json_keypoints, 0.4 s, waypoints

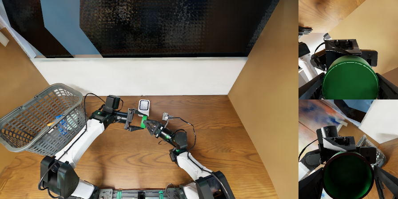R 295 -41 324, 50 83 23, 58 -12 -80, 67. L 298 -23 325, -5 -96 -29, 77 -22 60, 66. Camera -49 -47 916, 64 -1 -77, -2 -100 0
{"right": {"points": [235.2, -140.8, 296.2, 269.8, -35.3, 359.2, 320.4, -46.0, 289.1]}, "left": {"points": [304.5, 91.8, 358.9, 331.3, -32.6, 350.4, 264.6, -13.4, 298.8]}}

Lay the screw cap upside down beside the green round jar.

{"right": {"points": [234.4, -140.7, 295.9, 271.8, -36.2, 355.5, 316.4, -45.0, 293.0]}, "left": {"points": [304.2, 91.6, 359.6, 343.1, -36.2, 359.6, 252.5, -9.9, 289.7]}}
